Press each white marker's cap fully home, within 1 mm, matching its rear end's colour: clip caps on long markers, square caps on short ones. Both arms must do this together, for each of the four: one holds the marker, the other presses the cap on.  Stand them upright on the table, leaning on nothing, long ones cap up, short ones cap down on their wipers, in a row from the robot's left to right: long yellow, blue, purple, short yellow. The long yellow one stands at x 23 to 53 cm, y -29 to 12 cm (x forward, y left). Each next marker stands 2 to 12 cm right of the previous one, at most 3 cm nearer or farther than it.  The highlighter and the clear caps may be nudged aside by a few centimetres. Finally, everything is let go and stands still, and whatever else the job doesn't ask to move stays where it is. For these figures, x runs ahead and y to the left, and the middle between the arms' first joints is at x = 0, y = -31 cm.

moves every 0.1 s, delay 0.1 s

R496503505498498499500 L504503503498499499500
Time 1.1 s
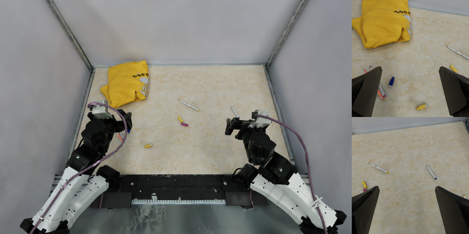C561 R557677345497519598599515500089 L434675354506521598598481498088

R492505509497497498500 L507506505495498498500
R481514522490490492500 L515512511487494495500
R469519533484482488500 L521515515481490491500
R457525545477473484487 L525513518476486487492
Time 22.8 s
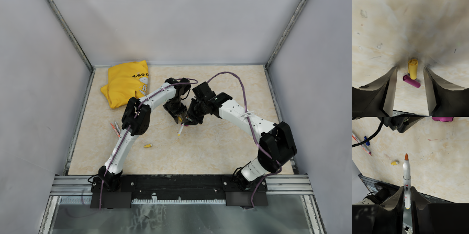C561 R500702355449583522579555473009 L496740380498600497580503560039

L498502506501499500461
L497502506501499500461
L496501506500499500476
L495501505500499501488
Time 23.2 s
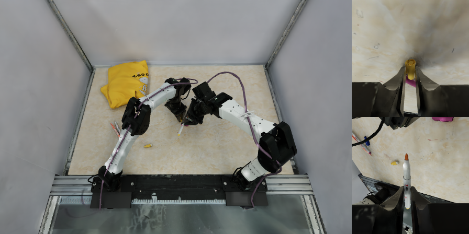C561 R500702355449583522579555473009 L497740380499600497580502560012

L496501504500500501489
L496500504500500501489
L497500504
L497499504
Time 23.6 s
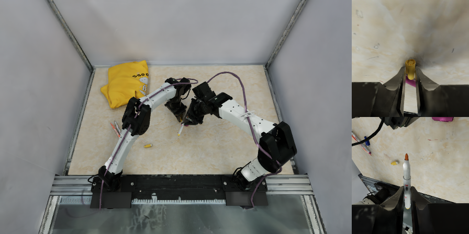C561 R500702355449583522579555473009 L497740380499600497580503560012

R494500495500497501492 L496489503
R487499489499494502492 L495478502
R470498476498486505492 L489458499504504491490
R456497465497480508492 L484439495508509481490
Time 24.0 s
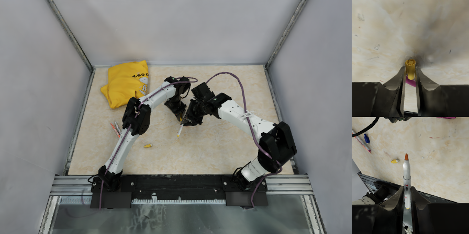C561 R498702353448583520579556475009 L496739381499600497580503560012

R446501459496476510492 L477430491512515469490
R442503457497475511492 L480417498519518457490
R447508468498480510492 L487422503524521449490
R453511479499485509492 L490435501525524447490
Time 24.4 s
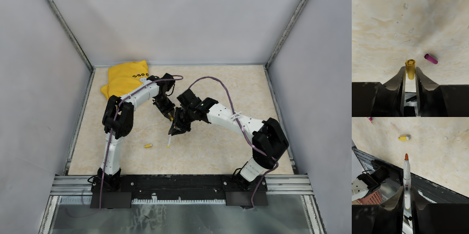C561 R483703340439579503579561490009 L484726376520598498583484553012

R467511492501492506492 L492449496525527447490
R477509501501496505492 L492454492525528446490
R487503504502499504492 L493454488526529446490
R492499505501500503492 L494451484528528446490
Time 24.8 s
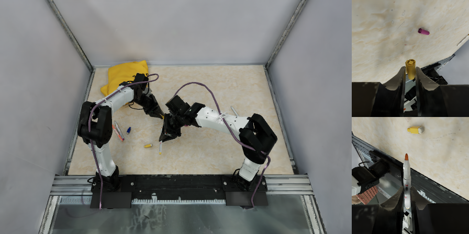C561 R473707336436577496577564497009 L475717373560580504573443537012

R496498503 L500454477527525452490
R497499502 L504459470524522459490
R498501501 L510465473520516470490
R498501501 L515469479517512479490
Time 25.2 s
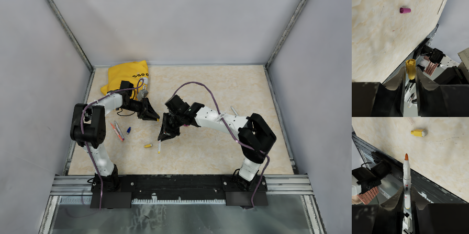C561 R472707336435576497576565498009 L470712368586551501550415517012

L512472488514507486490
L511474493512505489490
L510476494510505491490
L509477493508505492490
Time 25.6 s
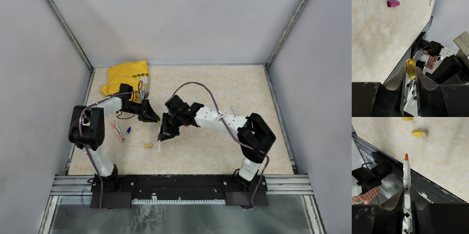C561 R471707337435576497576565498009 L471711365590544501543410510012

L509478492507505492490
L509478492507505493490
L508480493506504494490
L505486495504503495490
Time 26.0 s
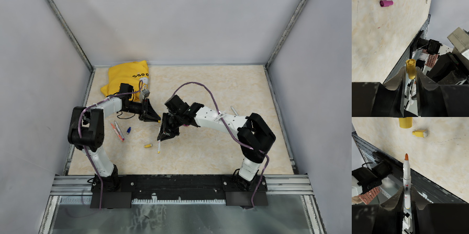C561 R471707337434575497575566498009 L473707364592540500540409505012

L502494498502501497490
hold
L499504500
L499502501
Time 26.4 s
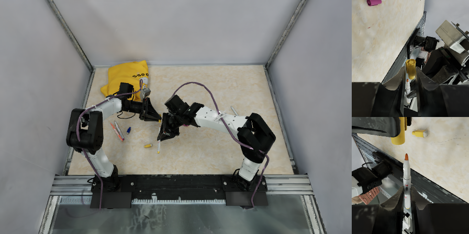C561 R471707337434575497575566498009 L474704363593537499537407501012

L499502501
L499502501
L499502501
L499502501
L499502501
L499502501
L499502501
L499502501
L499502501
L499502501
L499502501
L499502501
hold
L500505500
L501509499
L501509495
L501508492
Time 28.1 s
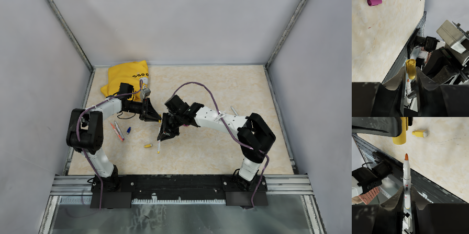C561 R471707337434575497575566498009 L474705363593537499537407501012

L501505491
L501501492
L502497495
L502494498504500500490
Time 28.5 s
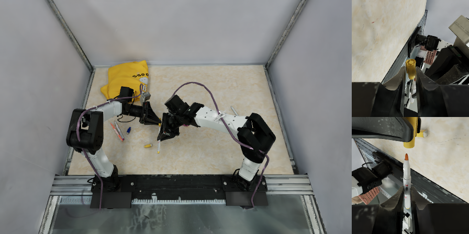C561 R471707337434575497575566498009 L473708360593537499537407505012

L502492500504501500490
L502493500504501500490
L502493499504501501490
L502493499504501500490
L502493500503501501490
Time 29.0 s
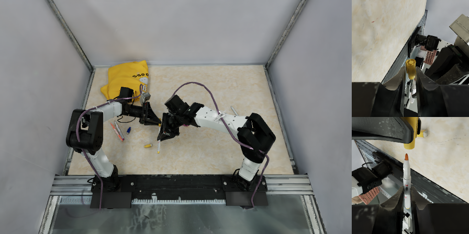C561 R471707337434575497575566498009 L473708360593537499537407505012

L502495500
L502498500
hold
L500499502
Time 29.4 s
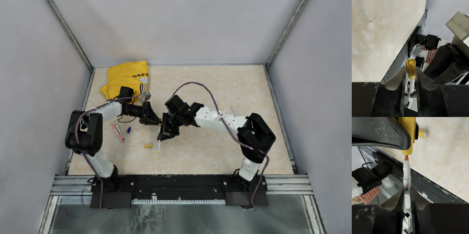C561 R471707337434575497575566498009 L474707359593537499537407503012

L500499502
hold
hold
hold
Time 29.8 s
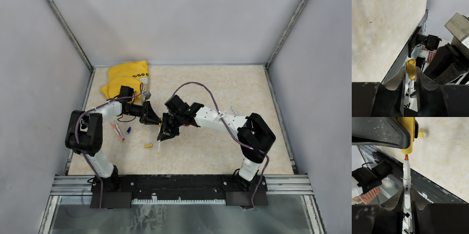C561 R471707337434575497575566498009 L474707360593538499538407502012

hold
L500500498
L500500497
L500500494
L500500491
L500501486
L500504481
L500505476
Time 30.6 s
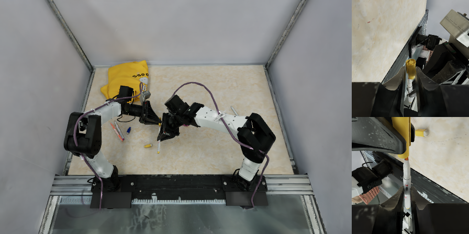C561 R471707336434575495575566498009 L474705359593538500538407499012

R500501502 L501506472496500499490
R500498519507505501492 L502504466490502498490
R500494538513510502492 L504503461484504496490
R500491555518514503492 L505501454477506495490
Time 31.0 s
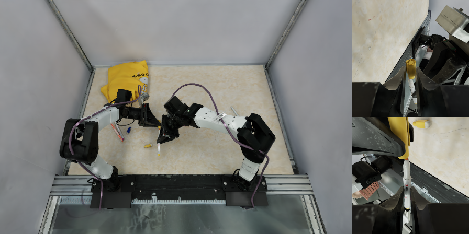C561 R471707333434575491575566498009 L473705356592539504539408494012

R500488569522518503492 L506500446471508494490
R499484583527522504492 L507499436467510493490
R499481597531525505492 L507498427462511492490
R499481596531525505492 L507498428461511492490
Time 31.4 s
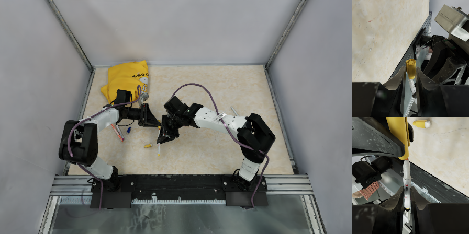C561 R471707333434575491575566498009 L473705355592538506539408491012

R499481595531525505492 L507498429460511492490
R499481595531525505492 L507497430459512491490
R499481595531525505492 L507497430459512491490
R499481595531525505492 L507497430459512491490
R499480595531525505492 L507498429459512491490
R499480595531525505492 L507498429459512491490
R499480595531525505492 L507497429459512491490
R499481595531525505492 L507497430459512491490
R499482586528522505492 L507497440462511492490
R499484577526520504492 L506499450465510493490
R499486569523518504492 L506500458467509493490
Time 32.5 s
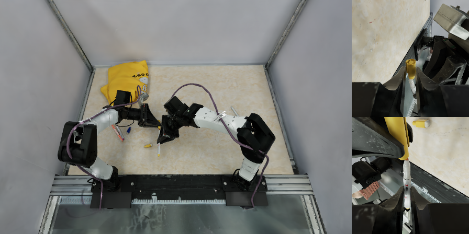C561 R471707333435575491576566498009 L473705355592539507539409490012

R499488560520516503492 L506501468469508494490
R499490551517513503492 L505502477474507494490
R499492541514511502492 L505502484478506494490
R499494530511508502492 L504503491483505495490
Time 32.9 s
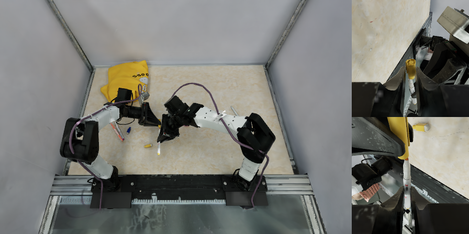C561 R471707335434575493575566497009 L473705357592540504540409495012

R499496519507505501492 L503503498487503495490
R499497508504502501492 L502504505492502496490
R499499498500499501492 L501505512495501496490
R499498496 L500504510496501497490
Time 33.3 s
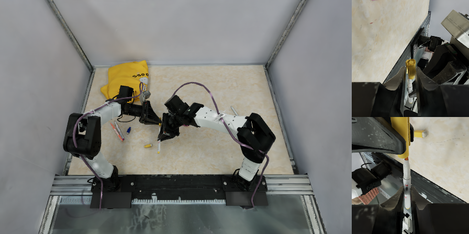C561 R471707337435576497576565498009 L474706360592540501540408499012

R499498496 L500504506497501497490
R499498496 L499503500496501497490
R499498496 L498504499496500497490
R499498496 L498504499496500497490
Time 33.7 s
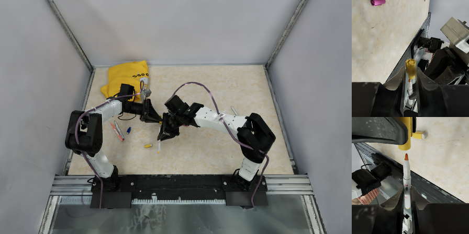C561 R471707337435576498576565498009 L474706362592540501540408498012

R499498496 L499504499496500497490
R499498496 L499504499496500497490
R499498496 L499503499496500497490
R499498497 L499502499
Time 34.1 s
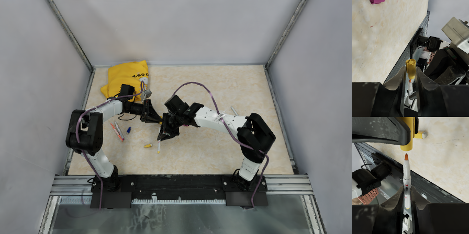C561 R471707337435576497576565498009 L475706361592539499539408500012

R500499498
hold
hold
L500502499
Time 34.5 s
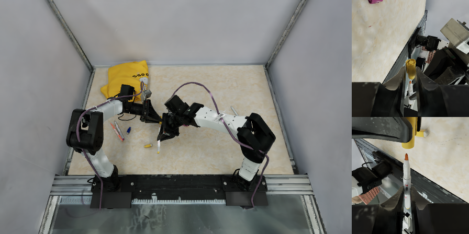C561 R471707336434575496575566498009 L475706361593537499537407501012

hold
hold
hold
hold
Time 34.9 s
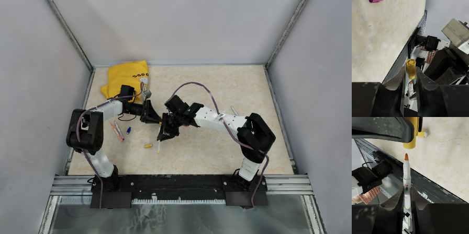C561 R471707336434575496575566498009 L475707361593537499537407502012

L498500497
L496500495
L496500493
L497498493
L499497494
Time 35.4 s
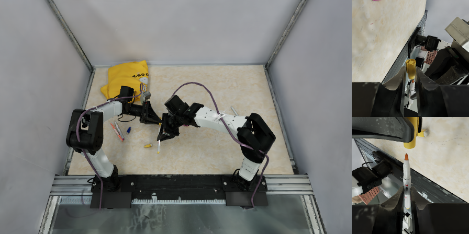C561 R471707336434575496575566498009 L474708360593537499537407504012

L500494496503501500490
L500493497504501500490
L500492498504501500490
L500492498504501500490
L500492498504501500490
L500493498504501500490
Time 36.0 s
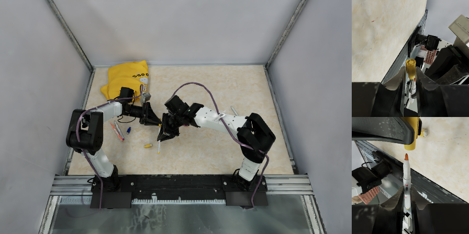C561 R471707336434575496575566498009 L474708359593537499537407505012

L500495498
L500498499
hold
hold
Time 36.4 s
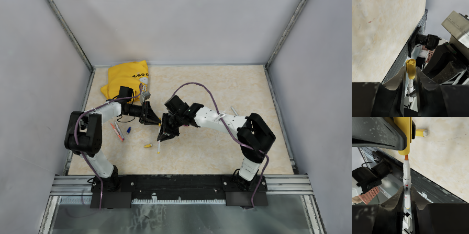C561 R471707336434575496575566498009 L473706359593537499537407501012

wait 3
L501502499
L501502498
L501502495
L501502493
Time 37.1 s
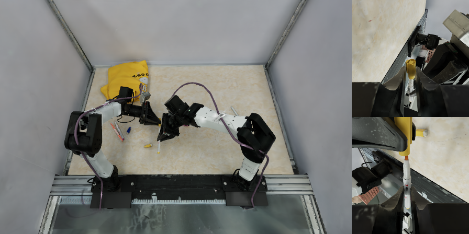C561 R471707336434575496575566498009 L473707359593537499537407502012

L501500490
L501499487
L502500482
L502501479
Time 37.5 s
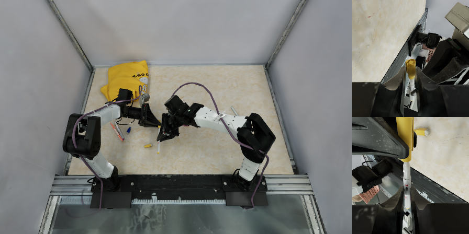C561 R471707336434575495575566498009 L473706356593537500537407501012

R501498517505505500492 L503501474494502500490
R501494532510509501492 L504500472490503499490
R502491545514512501492 L505498470486504498490
R501488558517516502492 L505498463482505497490
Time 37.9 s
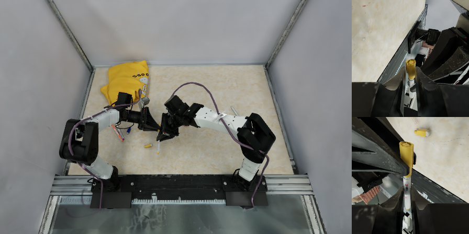C561 R471707336433574496575567499009 L473706351593536499536407501012

R501485572522519503492 L506497455477507496490
R501482584526522504492 L506496448473509495490
R501482583525522504492 L506496449473509495490
R501482582525522504492 L506496449473508495490
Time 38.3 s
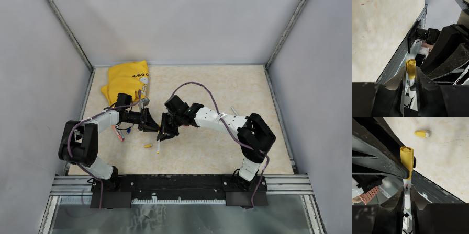C561 R471707336433574497575567499009 L473706350593536499536407501012

R501482582525522504492 L506496450473508495490
R500482582525522504492 L506496450473509495490
R500482583525523504492 L506496450472509495490
R500482583525523504492 L506496451472509495490
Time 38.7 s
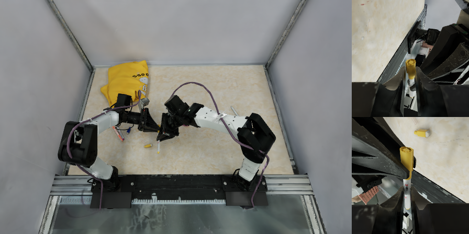C561 R471707336433574496575567500009 L473706349593536500536407500012

R500482583525523504492 L506496451472509495490
R500482583525523504492 L506496451472509495490
R500487560518517503492 L504497465479507497490
R500493537511511501492 L503498480486504499490
R500498515504506500492 L502500494493502501490
R501504493497500499492 L500501507499500502490
R501505495 L500502507499500502514
R501506496498501498492 L500503505499500502513
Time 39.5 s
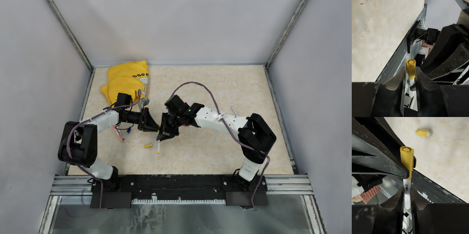C561 R471706336433574497574567500009 L473705350593536499536407501012

R501506497498501498492 L497503505499499502519
R501505497497501498492 L494501506499499501508
R501504498497501499492 L491500506500499501506
R500503497497501499492 L489498506
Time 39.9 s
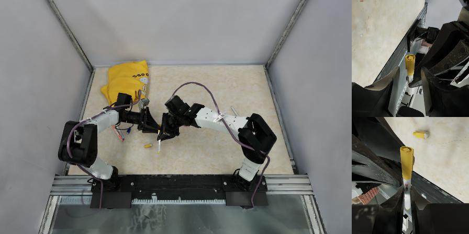C561 R471707337434575498575566500009 L472705349593536499536407502031

R500494499 L483496506
R499484501499500499492 L477494505
R498474510512500500492 L473493504500502504500
R494463520526499503492 L471495501499503507500
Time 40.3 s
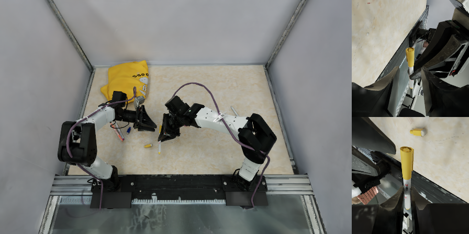C561 R472707336435576497576565498009 L467704351592538502538408500032

R492462532539499504492 L468498498499505514500
R490461539548499504492 L463503498499506520500
R487467549552501502492 L459509499498507528500
R488475556553504500492 L457514499498508533500
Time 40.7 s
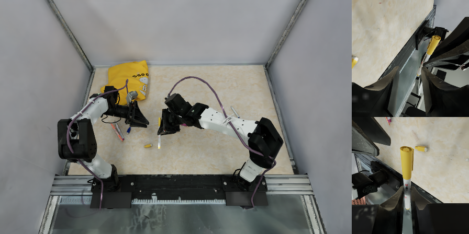C561 R472699342434573519575563518009 L458700354588547502547412495032

R490484562553507496492 L459519497498508536500
R492487567553510495492 L459522498498508537500
R491485574553513494492 L460524500498507538500
R489487580552516493492 L461525503498506539500
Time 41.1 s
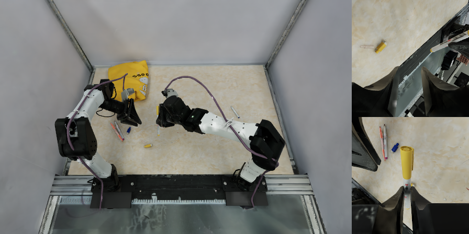C561 R470696357438558553579546541009 L448702356571571499570430488032

R489494587549521491492 L463526505499506540500
R491499590547524490492 L465527506499507540500
R493502593544527491492 L466529507500506540500
R495498597542529493492 L465530510501505540500
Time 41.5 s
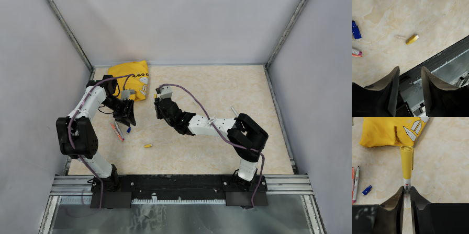C561 R467702379454537581589517543009 L439708357544590497588456481032

R495497595536527497492 L465536512502504539500
R500500591530524500492 L466541515503503539500
R504507568521517502492 L471545513503501530500
R504514548514511503492 L475547511502499521500
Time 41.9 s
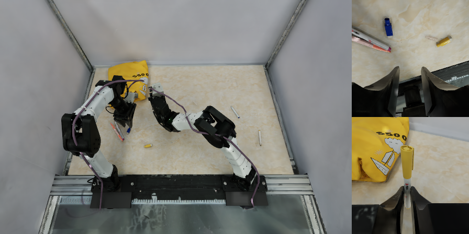C561 R464712405475515596597498525009 L432717358514599497595486473032

R503512527510506504492 L482537510502498513500
R498506516508503504492 L487528510502498509500
R497497510507502504492 L491518509502498507500
R497491509506501504492 L492513506501498506500
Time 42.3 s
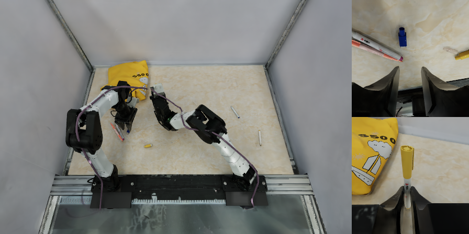C561 R466720413481509598598496520009 L429726359504600498596496472032

R498489509505501504492 L492510504500498505500
R498491508505501504492 L492510502499498505500
R498492508504501503492 L492510501499498505500
R498493508504501503492 L493510500498498506500
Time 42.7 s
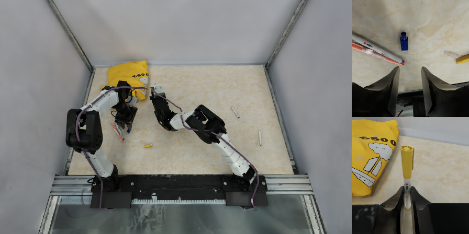C561 R465719413480507598598497520009 L429727361504600500596496471032

R499495507503501502492 L494508499498498505500
R500500505 L495505500499498504500
R501503502 L497501500
R500502501
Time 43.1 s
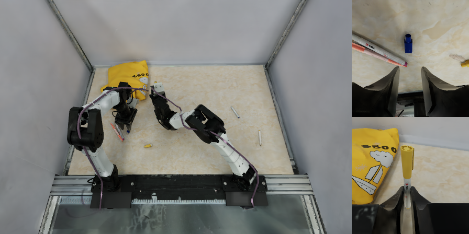C561 R465717415481504598598499519009 L427729361500600498596500472032

R500501500
hold
hold
hold
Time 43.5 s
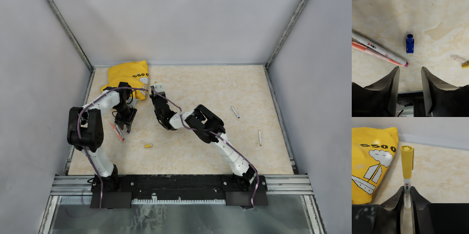C561 R465718415481504598598499519009 L427729361499600498596501473032

R501503499
R501507499501500502492
R502511498
R503515498501499503492
R503515497
R503514497
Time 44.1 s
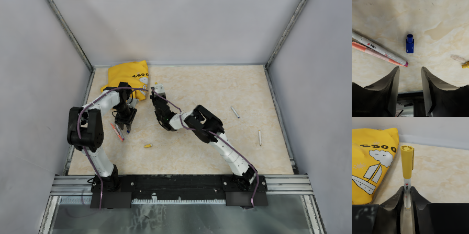C561 R465719415481501598598500519009 L427729361499600498596501474032

R503512497
R503512496
R503512496
R503512496
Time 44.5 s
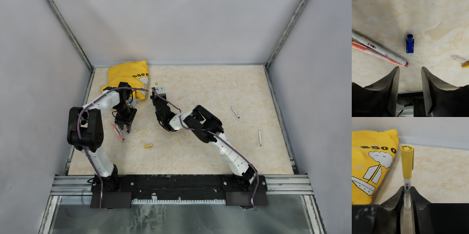C561 R465719415481500598598502519009 L427729361499600498596501474032

R503513496
R503513496
R503512497
R502510498
